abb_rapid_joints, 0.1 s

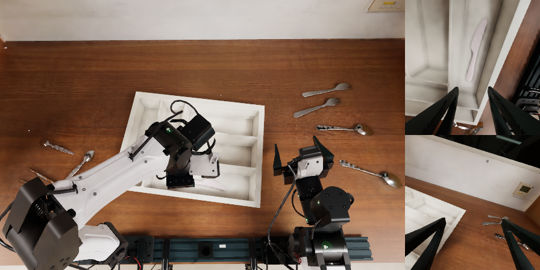R joints 1 2 2 -4 -5 -15, 247 -225 181, 99 11 -9, 13 -96 25, 94. L joints -45 87 62 -62 -1 42, 191 67 101, 2 -3 -100, -100 -7 -2, 53. Camera -5 10 813, 40 0 -91, 0 -100 0
T_ROB_R: MoveAbsJ [1.3,1.7,1.5,-3.7,-5.1,-15.1], vmax, fine, tool0;
T_ROB_R: g_MoveTo 93.8;
T_ROB_L: MoveAbsJ [-44.8,86.5,61.6,-62.3,-0.5,42.2], vmax, fine, tool0;
T_ROB_L: g_MoveTo 52.6;

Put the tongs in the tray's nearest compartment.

T_ROB_L: MoveAbsJ [-27.6,77.1,54.1,-63.9,-0.6,27.9], vmax, fine, tool0;
T_ROB_L: g_MoveTo 63.6;
